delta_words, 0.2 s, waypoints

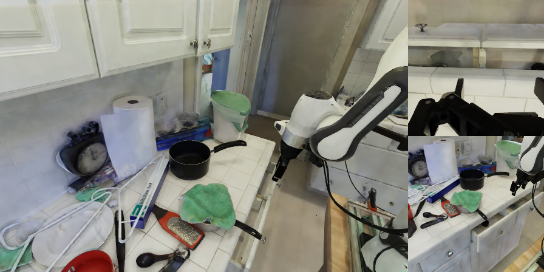R 319 508 593, -5 99 14, -47 10 -88, 88. Camera 598, 3 52 86, 100 -6 0

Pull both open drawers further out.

R right 1 down 40 away 29 ccw 1 tipleft 1
